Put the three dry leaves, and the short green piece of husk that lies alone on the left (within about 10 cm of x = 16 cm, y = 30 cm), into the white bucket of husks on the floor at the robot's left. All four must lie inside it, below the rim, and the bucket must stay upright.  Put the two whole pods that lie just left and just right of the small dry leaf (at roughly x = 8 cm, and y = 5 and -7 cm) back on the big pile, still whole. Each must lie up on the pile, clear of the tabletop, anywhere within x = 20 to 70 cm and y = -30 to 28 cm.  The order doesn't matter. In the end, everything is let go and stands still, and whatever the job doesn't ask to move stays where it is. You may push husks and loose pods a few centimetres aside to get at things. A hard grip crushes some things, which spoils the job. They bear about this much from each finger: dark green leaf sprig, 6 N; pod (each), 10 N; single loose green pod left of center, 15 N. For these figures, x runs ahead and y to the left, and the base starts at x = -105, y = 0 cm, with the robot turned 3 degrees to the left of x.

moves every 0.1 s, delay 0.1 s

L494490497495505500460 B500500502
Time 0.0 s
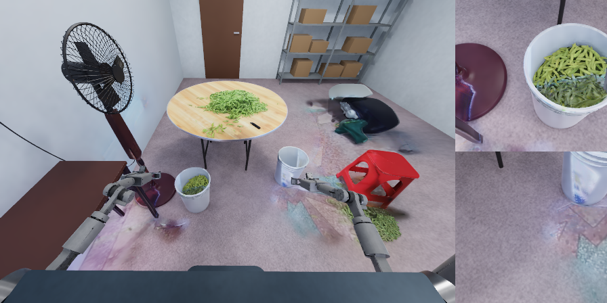C544 R607684393498569572600502501081e611628259 L393677398500565576600504496082e386626263 E500545

R499503497 L488478494490510500460
R499504497 L477462493486515503460
R499503498 L473456490481518503477
R499502498 L471449492481520505500
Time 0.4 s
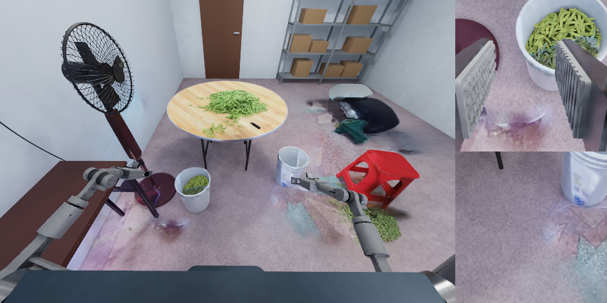C544 R607684393498569573600502501081e611628259 L386668392513582556597502474026e366617276 E500545

R499502499 L470448492481521507505
L471448492481520509500
L471448492482520510500
L473450493483520511500
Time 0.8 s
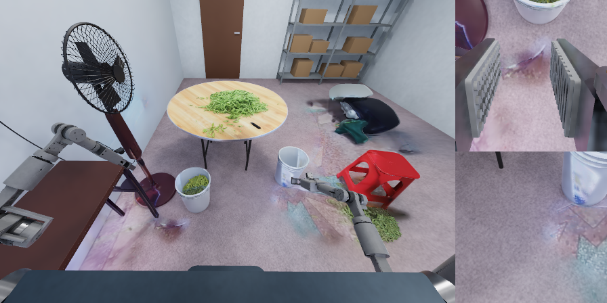C544 R607684393498569572600502501081e611628259 L373648386514596523583501444028e349596300 E500545

L474452493484519512500
L481460495488516511500
L486468497492512509500
L494483500497506504500
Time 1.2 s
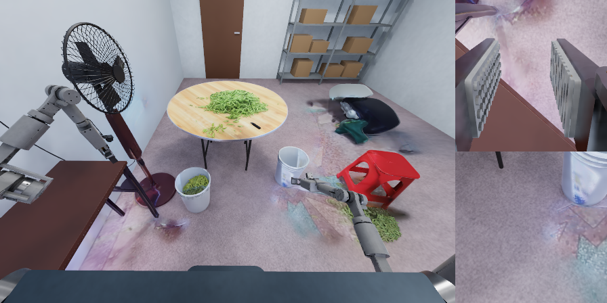C544 R607684392498569572600502501081e611628259 L364632382500600501567501426028e348581316 E500545

L500495502
L502499501
L502499501
L502499501
hold
B505498496
B509497491
B514495488
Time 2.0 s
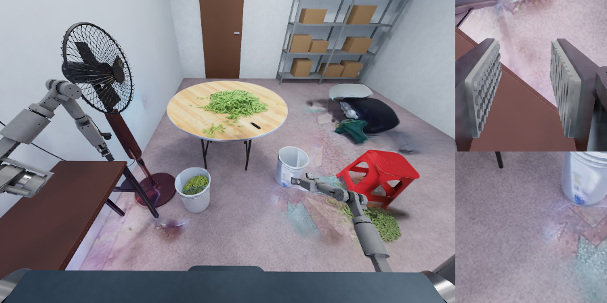C544 R607684393498569572600502501081e611628259 L363631383499600500567501425028e349578320 E500545

B517494488
B518494486
B518494486
B517494485
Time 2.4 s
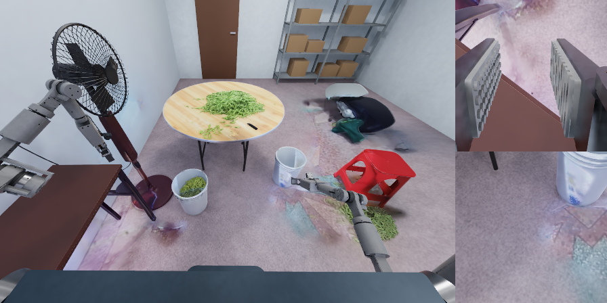C544 R608687387498569572600502501081e611630253 L364633378499600500566501425028e349581313 E500545

B517493486
B517493486
B517493486
B518494486
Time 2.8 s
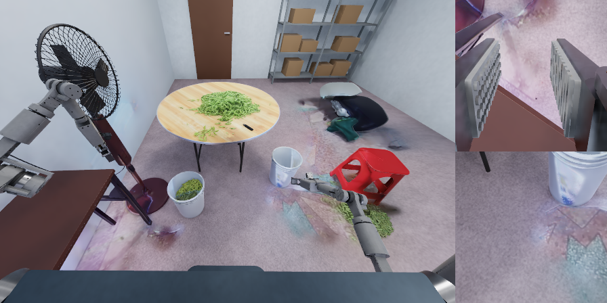C544 R609691390498569572600502500081e612634257 L365637382499600500566501425028e349585317 E500545

B518494485
B518494485
B517494485
B517494486
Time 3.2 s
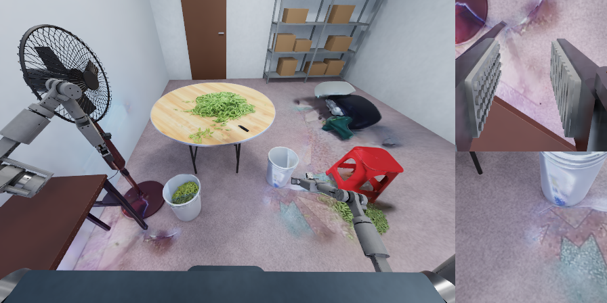C544 R608688387498569572600502501081e611631253 L364634377499600500566501425028e349581313 E500545

B517494486
B517493486
B518493486
B518493485
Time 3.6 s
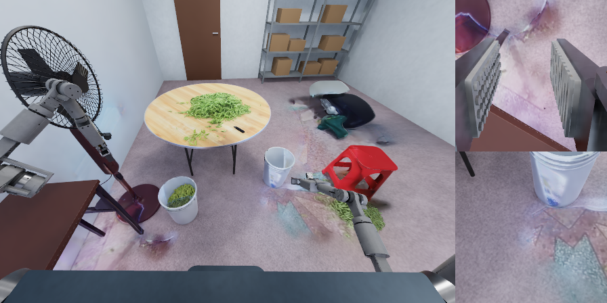C544 R608687389498569572600502501081e612631256 L364634378499600500567501426028e349581314 E500545

B518494485
B517494486
B517494486
B517494486
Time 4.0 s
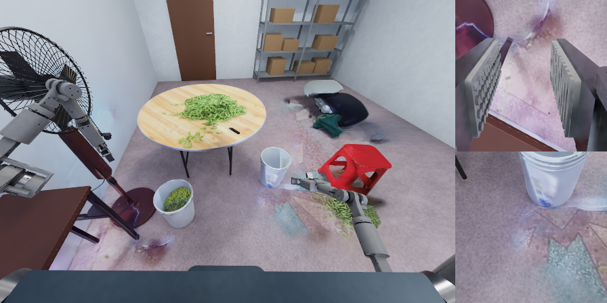C544 R605687387498569572600502500081e608631254 L361634378499600500566501425028e345581314 E500545

B517494486
B518494486
B518494486
B518494486
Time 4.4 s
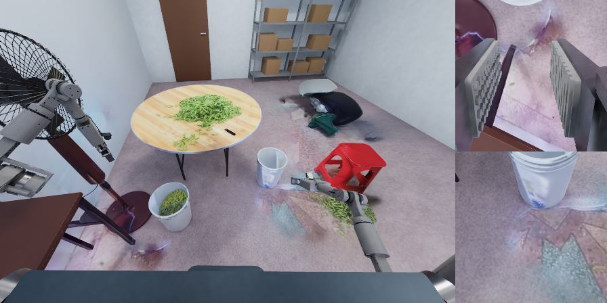C544 R607682390499569572600502500081e609626257 L363629383499600500566501425028e347576319 E500545

B517493485
B517493485
B517493486
B518494486
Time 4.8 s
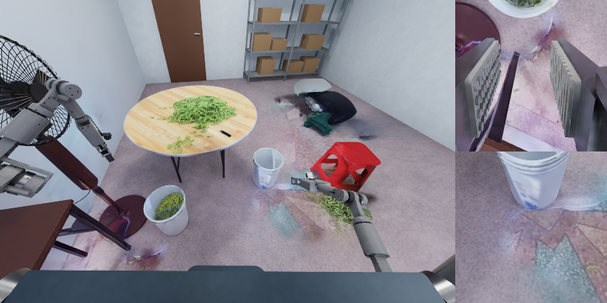C544 R608687388499569572600502500081e611630255 L364633380499600500566501425028e349580316 E500545

B518494486
B518494486
B517494485
B517494486
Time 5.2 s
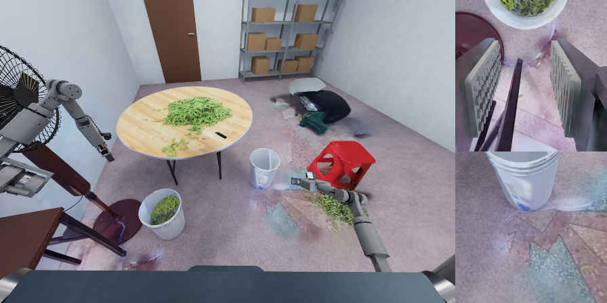C544 R607688386498569572600502500081e610632252 L363635377499600500566501425028e347582313 E500545

B517494486
B517494486
B518494485
B518494485
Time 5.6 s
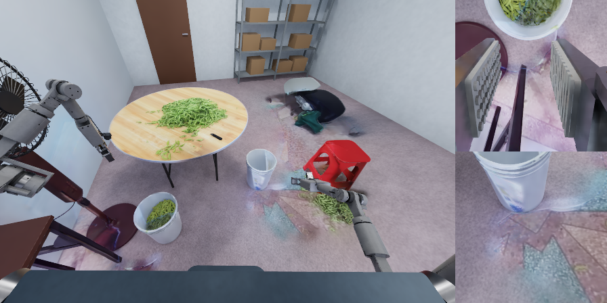C545 R608690384499569572600502500081e610634251 L364637377499600500566501425028e348584312 E500545

B518494486
B518494486
B517494486
B517494485
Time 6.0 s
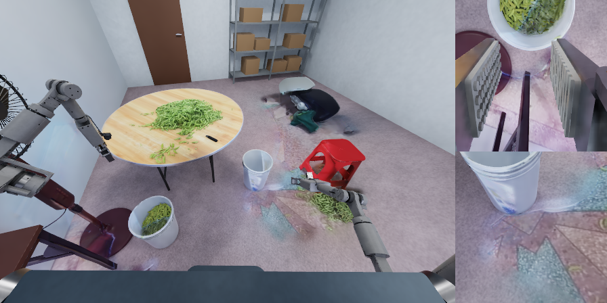C544 R606688388499569572600502500081e609632254 L362635380499600500566501425028e347582316 E500545

B517494485
B517494486
B518494486
B518493486
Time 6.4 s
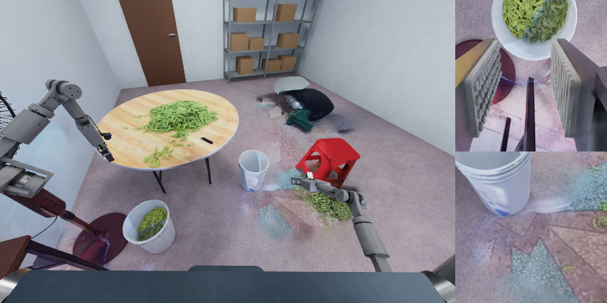C544 R608685386498569572600502501081e612628253 L364631376499600500567501426028e349579312 E500545

B518493486
B518493485
B517494485
B517494486
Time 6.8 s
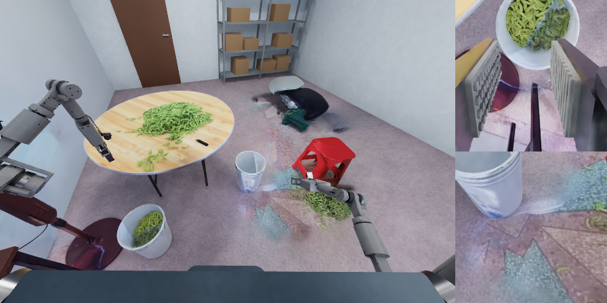C544 R609688385498569572600502500081e612631251 L365635376499600500566501425028e350582312 E500545

B517494486
B517494486
B518494486
B518494486
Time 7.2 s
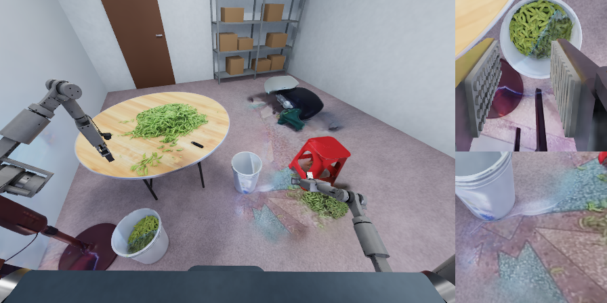C545 R609690383499569572600502499081e611633249 L365636376499600500566501424028e349584312 E500545

B518494486
B517494486
B517494485
B517494485
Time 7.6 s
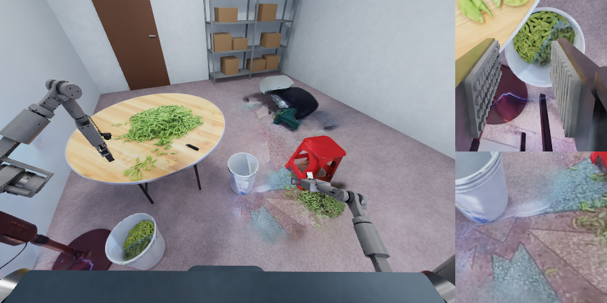C544 R608689386499569572600502500081e611633252 L364636378499600500566501425028e348583314 E500545

B517494486
B518494486
B518494486
B518494486
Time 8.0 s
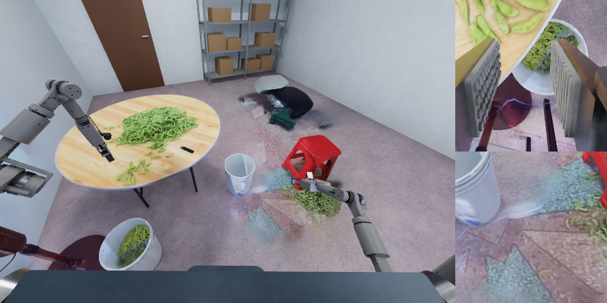C545 R607690386499569572600502500081e609633252 L363636378499600500566501425028e347584313 E500545

B518494486
B517494486
B517494486
B517494485
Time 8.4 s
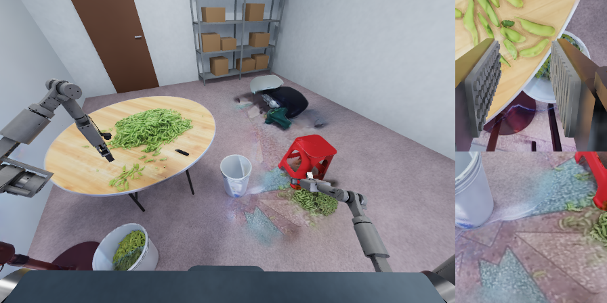C544 R610690385499569572600502499081e611633251 L366637379499600500565501424028e350584315 E500545

B517494485
B518494485
B518494486
B518494486
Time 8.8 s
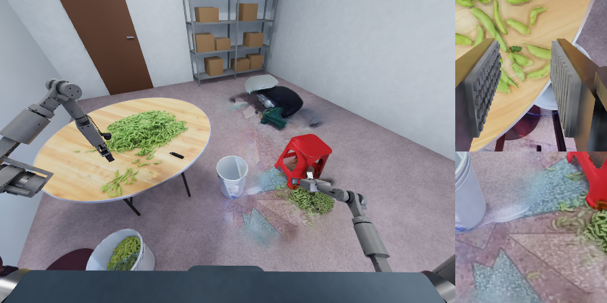C544 R606689387498569572600502500081e609632253 L362635378499600500566501425028e347582313 E500545

B517494486
B517494486
B517494486
B517494486
